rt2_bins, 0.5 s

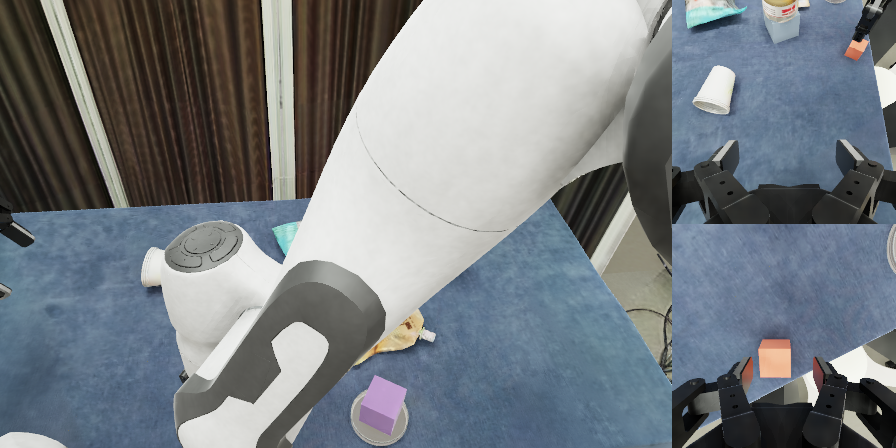R 250 94 78, -1 1 -100, -43 -90 0, 54. L 398 384 222, 4 -50 -86, -100 -8 0, 85. Camera -57 -3 722, 73 -5 -68, -4 -100 3

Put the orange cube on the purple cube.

0 127 133 127 128 128 128 92 128 128 128 128 128 128 0
